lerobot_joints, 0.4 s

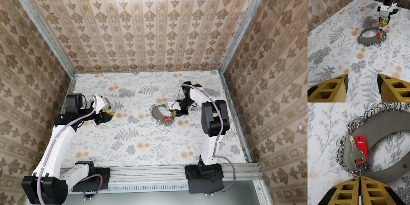R joints 6 112 79 -59 -28 -93, 334 -176 59, -11 45 -88, 98 19 -2, 2. L joints -6 61 55 -42 44 38, 268 176 241, 44 -71 -54, -85 -53 1, 40. Camera -148 -39 973, 53 -1 -85, -3 -100 -1
{"right_j1.pos": 6.5, "right_j2.pos": 112.2, "right_j3.pos": 79.0, "right_j4.pos": -58.7, "right_j5.pos": -28.3, "right_j6.pos": -93.1, "right_grip.pos": 2, "left_j1.pos": -5.6, "left_j2.pos": 61.3, "left_j3.pos": 55.4, "left_j4.pos": -41.8, "left_j5.pos": 43.9, "left_j6.pos": 37.6, "left_grip.pos": 43}

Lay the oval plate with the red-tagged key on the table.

{"right_j1.pos": 6.1, "right_j2.pos": 113.7, "right_j3.pos": 76.9, "right_j4.pos": -54.9, "right_j5.pos": -28.3, "right_j6.pos": -93.3, "right_grip.pos": 0, "left_j1.pos": -5.6, "left_j2.pos": 61.3, "left_j3.pos": 55.4, "left_j4.pos": -41.8, "left_j5.pos": 43.9, "left_j6.pos": 37.6, "left_grip.pos": 43}
